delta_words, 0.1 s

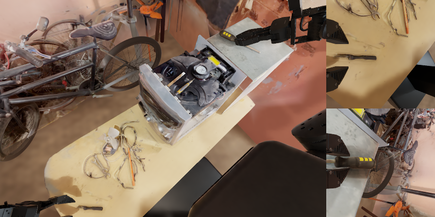R 330 506 562, -71 61 35, 48 6 87, 23. L -370 742 -99, 52 85 1, 1 0 -100, 45. Camera 816, 0 91 42, 100 0 0

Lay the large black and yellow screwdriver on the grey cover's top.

R right 0 tipaway 0 open 20 L right 18 down 23 near 2 cw 2 close 1
